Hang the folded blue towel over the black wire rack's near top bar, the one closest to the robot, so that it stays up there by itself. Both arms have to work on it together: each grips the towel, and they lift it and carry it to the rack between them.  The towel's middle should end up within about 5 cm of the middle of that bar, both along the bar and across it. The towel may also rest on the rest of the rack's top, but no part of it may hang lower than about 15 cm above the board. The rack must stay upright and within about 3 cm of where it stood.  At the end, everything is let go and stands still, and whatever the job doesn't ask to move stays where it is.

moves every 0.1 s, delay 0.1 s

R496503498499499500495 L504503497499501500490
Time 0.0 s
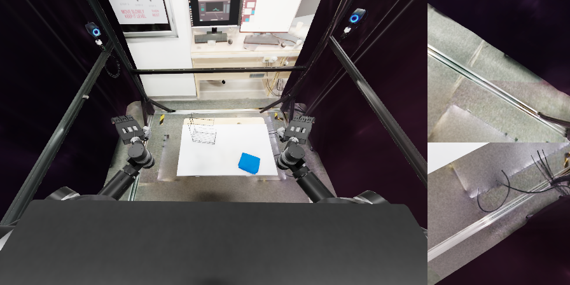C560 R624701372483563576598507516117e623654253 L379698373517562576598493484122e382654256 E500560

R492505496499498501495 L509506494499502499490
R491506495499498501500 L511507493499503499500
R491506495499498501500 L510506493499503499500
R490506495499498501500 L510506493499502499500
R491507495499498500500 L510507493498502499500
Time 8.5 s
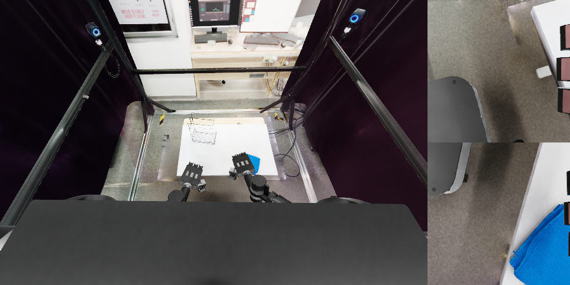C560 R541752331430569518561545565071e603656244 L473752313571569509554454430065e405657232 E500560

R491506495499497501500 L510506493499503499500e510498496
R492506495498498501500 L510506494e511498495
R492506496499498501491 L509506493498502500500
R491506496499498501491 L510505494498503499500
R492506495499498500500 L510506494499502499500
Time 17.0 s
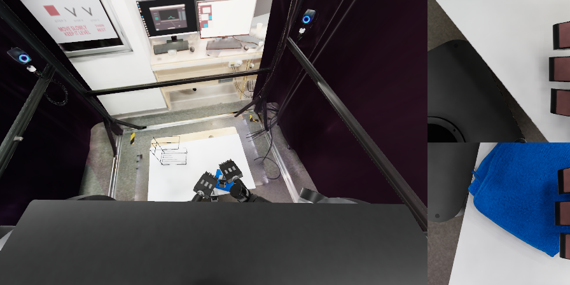C559 R519761322424565500547554569061e578646248 L493761300575565489537445425057e424647235 E500560

B519487489
B519487489
B519487489
B519487490
B519488490
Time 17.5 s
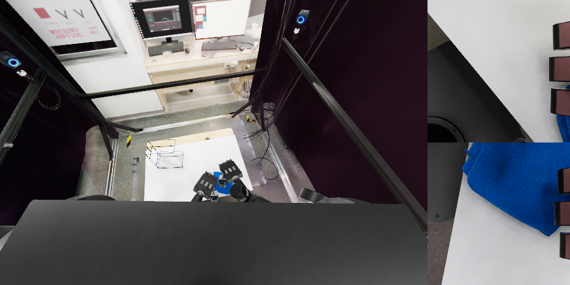C559 R519759325424565501548554569061e578644251 L493759303575565489537445425057e424646238 E500560

B519488490
B519488489
B519487489
B519487489
B515490492
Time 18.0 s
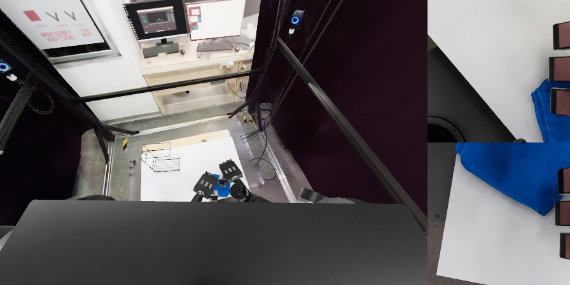C560 R520759324424565500547554569061e579645250 L494759302575565489537445426057e425646236 E500560

B511493494
B507496496
hold
hold
hold
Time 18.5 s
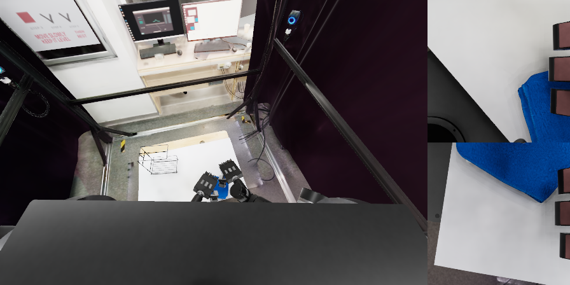C559 R521758322424565500547554570061e580643249 L495758299576565490538445426057e427645234 E500560

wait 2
R500503502500499500490 L499503502500500500494
R499505503500499500490 L498506504500500500494
R499504505 L498505505
R499504505 L499504505
R499505504 L498506503
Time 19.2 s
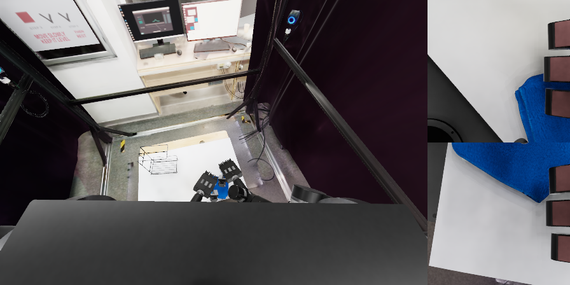C559 R517762327424565501548554569051e571645254 L490762305575565488536445425050e422648242 E500560

R499504503 L499505503
R499504503e505507503 L499504503
R499504502e506507503 L499504503
R500503502 L499504502499499501500
R500503501 L499503501
